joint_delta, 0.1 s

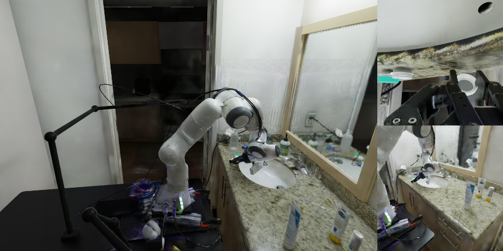R joints -27 39 41 -122 33 122 -139, 408 283 18, -49 68 -54, -82 -58 0, 30. Camera -60 -880 704, 13 94 -33, 99 -13 0

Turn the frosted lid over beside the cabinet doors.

R500500500500500500500475
